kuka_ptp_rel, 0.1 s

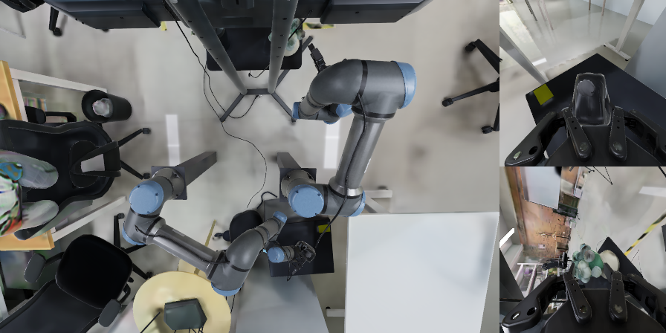R joints -94 -157 -121 74 118 65, 587 -347 791, 84 41 -36, -23 -34 -91, 61. L joints 155 -173 -74 22 87 3, -489 -393 591, -36 -61 -71, -87 50 0, 64. Camera 278 -151 1840, -19 7 -98, 0 -100 -7

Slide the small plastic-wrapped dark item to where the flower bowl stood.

R: GRIP(61.3)
L: PTP_REL {A1 0.05, A2 -0.84, A3 1.00, A4 -0.11, A5 -0.01, A6 0.02}
L: GRIP(24.1)
